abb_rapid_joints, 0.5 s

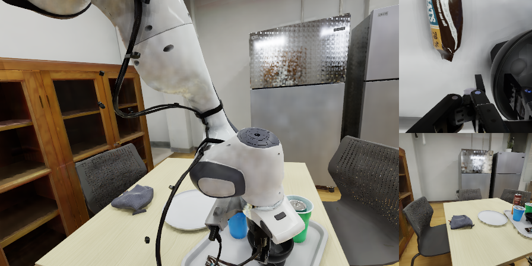R joints -29 29 -6 -133 58 169 7, 414 -334 73, 25 -2 -97, 95 -17 25, 27. Camera -12 -339 501, 92 32 -24, 30 -95 -10
MoveAbsJ [-29.0,28.8,-5.8,-132.7,58.2,169.4,7.3], vmax, fine, tool0;
g_MoveTo 27.2;

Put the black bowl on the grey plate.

MoveAbsJ [-29.4,30.8,-5.0,-131.1,59.0,170.8,6.5], vmax, fine, tool0;
g_MoveTo 0.4;
